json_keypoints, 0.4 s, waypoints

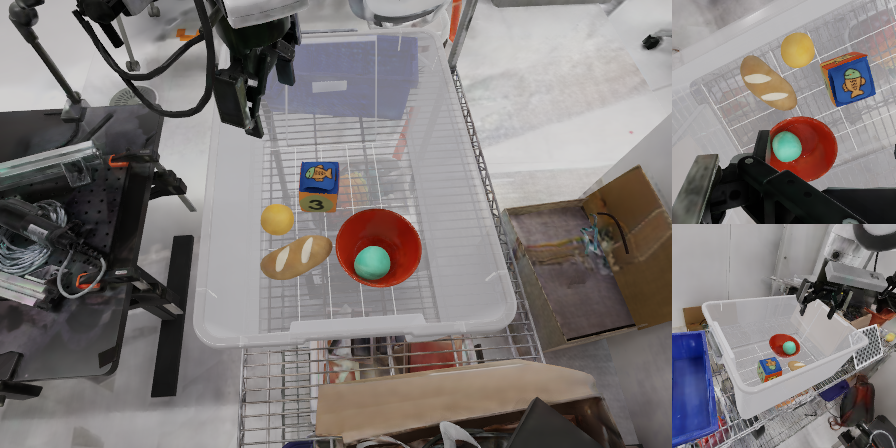R 646 -2 346, 0 0 -100, 38 92 0, 89. Camera 719 -352 708, 1 45 -89, 100 -3 0
{"arm": {"points": [645.5, -2.1, 466.4, 624.7, -52.6, 346.5, 666.6, 47.8, 346.3]}}

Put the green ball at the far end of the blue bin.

{"arm": {"points": [680.2, -30.8, 418.0, 646.5, -61.9, 296.4, 719.7, 6.0, 299.8]}}
